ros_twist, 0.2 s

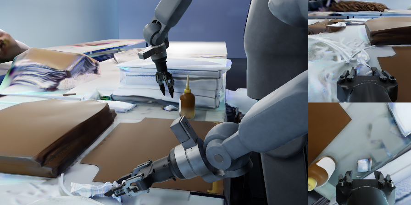R 450 -340 77, -17 -21 -96, 76 -64 0, 63. L 388 417 21, 88 4 -47, 5 -100 0, 39. Camera 101 989 398, 29 -92 -25, -95 -30 -1

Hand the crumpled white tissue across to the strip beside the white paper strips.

right_twist: {linear: {x: 0.004, y: -0.018, z: -0.097}, angular: {x: 0.00, y: 0.00, z: 0.00}}
right_gripper: {position: 0.064}
left_twist: {linear: {x: 0.000, y: 0.000, z: 0.000}, angular: {x: 0.00, y: 0.00, z: 0.00}}
left_gripper: {position: 0.060}
